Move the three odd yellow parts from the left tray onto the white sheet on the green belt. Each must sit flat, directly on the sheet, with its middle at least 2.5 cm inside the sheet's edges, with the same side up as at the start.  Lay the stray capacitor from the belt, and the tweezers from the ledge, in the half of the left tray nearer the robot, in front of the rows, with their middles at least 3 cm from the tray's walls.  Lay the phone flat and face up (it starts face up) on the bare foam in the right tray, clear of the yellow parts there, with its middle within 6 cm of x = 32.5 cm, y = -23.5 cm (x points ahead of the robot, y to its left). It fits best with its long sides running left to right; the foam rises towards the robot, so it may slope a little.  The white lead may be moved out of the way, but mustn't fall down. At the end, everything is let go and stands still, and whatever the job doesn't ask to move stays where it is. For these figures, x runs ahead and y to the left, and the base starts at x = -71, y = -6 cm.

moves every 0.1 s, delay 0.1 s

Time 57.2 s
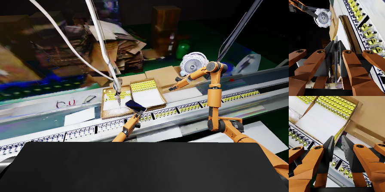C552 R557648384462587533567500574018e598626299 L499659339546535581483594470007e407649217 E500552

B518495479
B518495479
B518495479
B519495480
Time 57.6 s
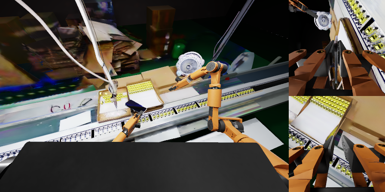C553 R560649377462587533567500575018e601627292 L502660331546535582483594470007e411650210 E500552

B519495480
B519495480
B519495479
B518495479
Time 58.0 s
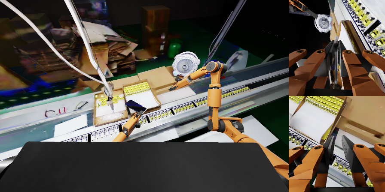C552 R559646385462587533566500575018e600624300 L501658339546535582483594469007e410647216 E500552

B514496485
B510497491
B506499495
hold
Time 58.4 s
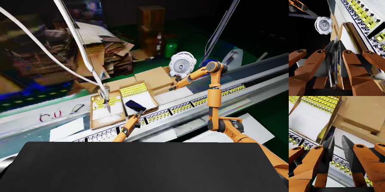C552 R556647383462587532565500576018e598625299 L499658336545535582484594469007e410648213 E500552

hold
hold
hold
L503505514497495500494
L506510528494490500494
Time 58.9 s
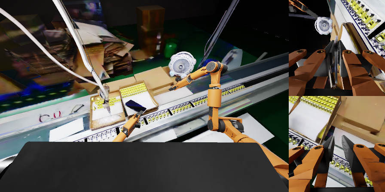C552 R555648383462587533566500575018e597625298 L498660339543537582484593467007e412649216 E500552

L506508527494490500494
L506507528494490500494
L506509532493489500494e532499534
L506507527494491500494e520501536
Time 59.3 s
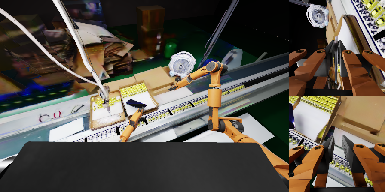C552 R555648383462587533566500575018e597625298 L501665351530545584490589455007e428648224 E500552

L506505528495491500494
L507510530493489499494
L506507526495491500494e515496539
L506506524495492500494e506497545
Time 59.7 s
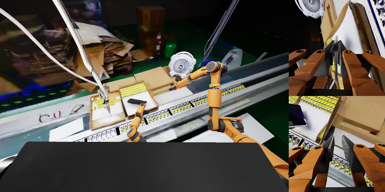C552 R555648383462587533566500575018e597625298 L504668363518552583498585447007e439646237 E500552

L503508526495492501494
L503507519496494500494
L502505511498497500494e494499526
L500506507e484502525
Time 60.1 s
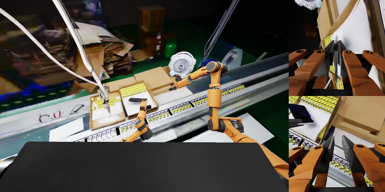C552 R555648383462587533566500575018e597625298 L505671370511557581502581442007e442644250 E500552

L499507505
L498508504
L498508503e487502512
L499508503e486502515
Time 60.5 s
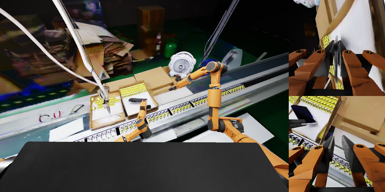C552 R555648383462587533566500575018e597625298 L504675372511557581502582442007e437645256 E500552

L498508504
L498505502
hold
L500500500500500499534
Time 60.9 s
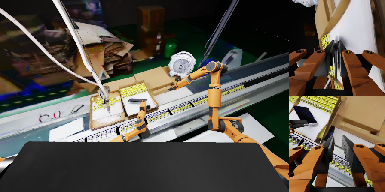C552 R555648383462587533566500575018e597625298 L504676373510557581501582442007e435645259 E500552

L500500500500500499534
L500501500500500500529
L501501500500500500510
hold
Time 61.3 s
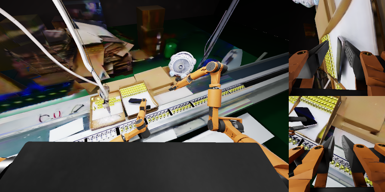C552 R555648383462587533566500575018e597625298 L504676373511557581501582442039e435645259 E500552

hold
hold
L500502498492501501500
L500504497484501501500
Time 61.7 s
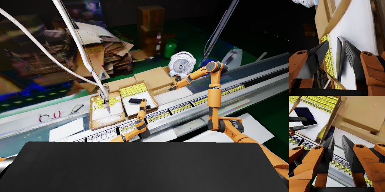C552 R555648383462587533566500575018e597625298 L504677372511561578499579439039e436644262 E500552

L502503498482500500500e509487534
L502503498482501501500e503484542
L500502498482502501500
L500503496482501501500
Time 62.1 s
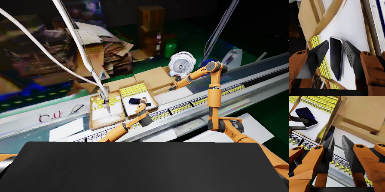C552 R555648383462587533566500575018e597625298 L504678371511580559497560420039e440638274 E500552

L501500493485501501500e502482534
L501499491487501500500e494485532
L498499490489501501500
L498498490490501501500
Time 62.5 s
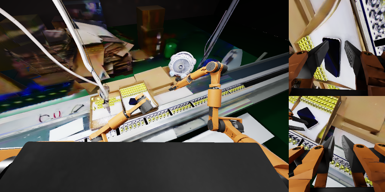C552 R555648383462587533566500575018e597625298 L504678367510590542495542409039e441632285 E500552

L496495488492499500500e492492518
L493493488494498500500e485494518
L483486483496496500500
L477479477497492499500
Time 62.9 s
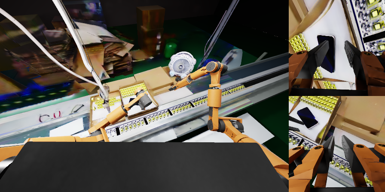C552 R555648383462587533566500575018e597625298 L500674362509594533499533406039e438630290 E500552

L473475474497491499500e485505502
L470474472496491499500e483503506
L469474473496491499500
L471474472496491499500
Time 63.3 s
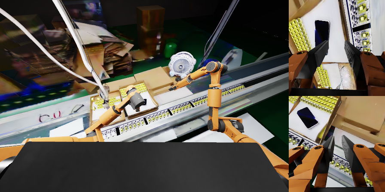C552 R555648383462587533566500575018e597625298 L488663350506595529512528405039e434631290 E500552

L471474471496491499500
L471473471497490499500e494499504
L484486484498495499500e493498507
L495497497
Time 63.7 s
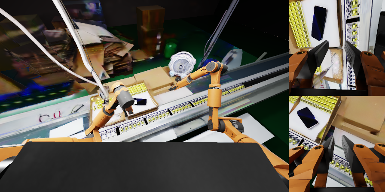C552 R555648383462587533566500575018e597625298 L477653340504597526524524406039e434632290 E500552

hold
hold
hold
L498502500e498501501
L494508499499502501500e489502502
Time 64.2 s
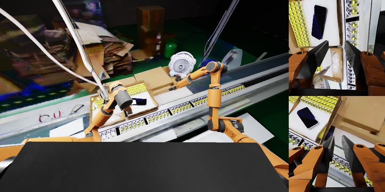C552 R555648383462587533566500575018e597625298 L477653340505597525524524406039e431632290 E500552

L487516498497505502500e478504504
L480523496495507502500e466505505
L473528494493509502500e456505505
L467531491492510501500e447503505
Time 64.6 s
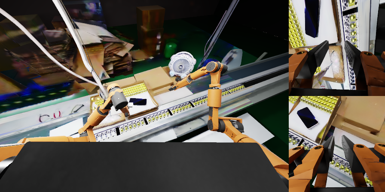C552 R555648383462587533566500575018e597625298 L468664337505599516512515402039e415633292 E500552

L461531487490509501500e440500504
L454529482489509501500e436496503
L450525479488508500500e432491501
L448520475487507499500e431485500
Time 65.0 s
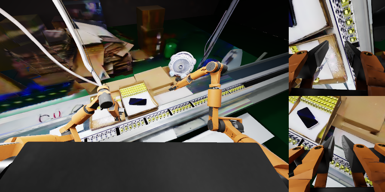C552 R555648383462587533566500575018e597625298 L452675331506600501500501400039e393631293 E500552

L448513472486506499500e432480498
L449507470486504498500e436476496
L453500471487502497500e439473493
L457495471489500497500e445471492
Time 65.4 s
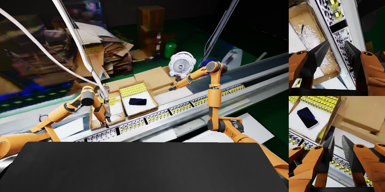C552 R555648383462587533566500575018e597625298 L431678318508598480493481402039e367622292 E500552

L463491473490499497500e452471491
L469489476491498497500e461473492
L476488481493498498500e469476493
L484491487495499498500e479482496
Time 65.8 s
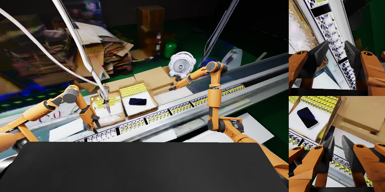C552 R555648383462587533566500575018e597625298 L417674308513594468494468405039e350612289 E500552

L490495493497499499500e488489497
L496498497e496496499
hold
hold
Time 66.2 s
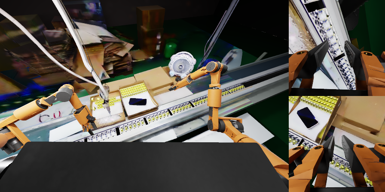C552 R555648383462587533566500575018e597625298 L415672307514593466494466406039e345608288 E500552

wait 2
L499503509501499500500e501500502
L495510532504495501500e502498505
L487518559509490503500e503495509
L475522581513486505500e503492512
L464522589514486506500e504491513
